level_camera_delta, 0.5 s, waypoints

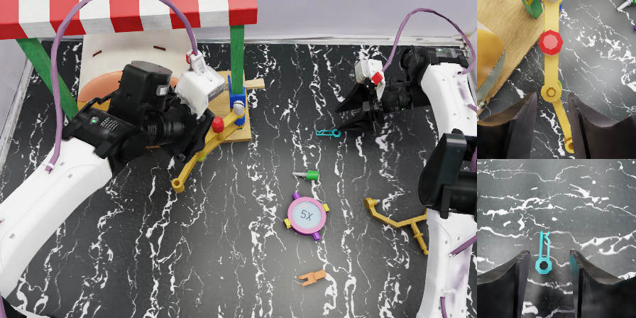R 230 791 498, -92 38 3, 1 -4 100, 43. L -78 667 376, 51 70 50, 70 0 -71, 33. Camera 853, 0 90 44, 100 0 0

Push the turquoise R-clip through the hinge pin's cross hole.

R501497493496501502501 L500500500500500500499
